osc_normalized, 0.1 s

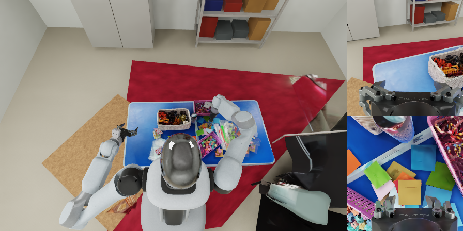R 528 -294 37, -16 5 -99, 89 -42 -17, 65. L 417 316 242, 77 -24 -59, -30 -95 -1, 101. Camera -117 35 1432, 46 -2 -89, 0 -100 2

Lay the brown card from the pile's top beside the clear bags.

[-0.007, 0.011, -0.017, 0.009, 0.001, -0.005, -0.28, 0.000, 0.000, 0.000, 0.000, 0.000, 0.000, -1.00]
